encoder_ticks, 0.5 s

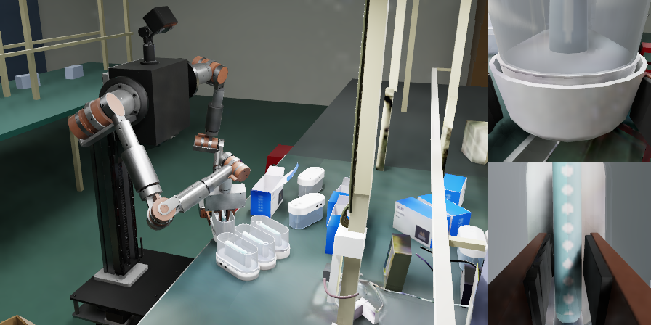R joints -58 67 50 -102 61 97 -58, 305 -133 85, -19 35 -92, 86 51 1, 18. L joints -76 -88 146 -80 145 17 -138, 254 -50 22, 51 -85 -14, -86 -52 1, 72. Camera 950 -1674 906, -32 88 -34, 94 34 0
1390,2813,2616,886,2741,3156,1384,18,1181,1046,3715,1132,3694,2243,480,72

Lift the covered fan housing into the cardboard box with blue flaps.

1388,2811,2618,886,2741,3154,1377,0,1170,1051,3730,1151,3702,2270,459,61
